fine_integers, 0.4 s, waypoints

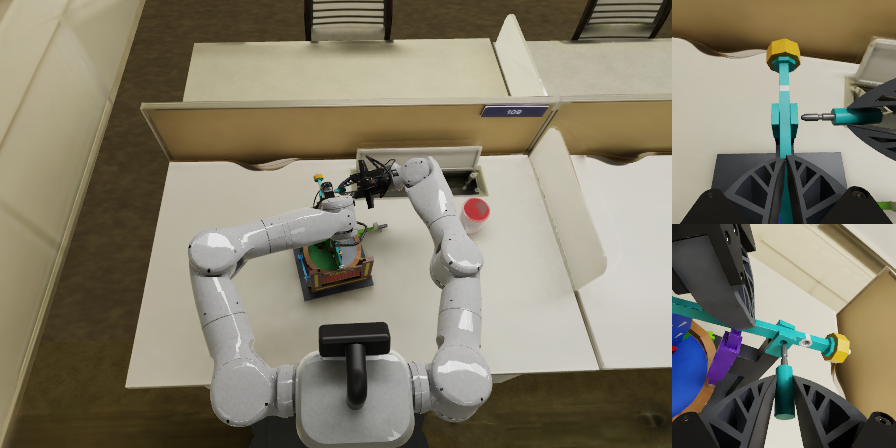R 611 -13 197, 9 88 -47, 84 19 50, 13. L 561 41 193, 63 13 -77, 21 -98 0, 8. Camera -106 45 1272, 48 -3 -87, -4 -100 1
61072,-1254,19655,-12070,-20500,-12920,1306,56079,4106,19311,-28724,-3071,-10441,766

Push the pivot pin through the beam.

61073,-1305,19592,-12148,-20791,-12767,0,54918,3816,19013,-28745,-3006,-10404,0
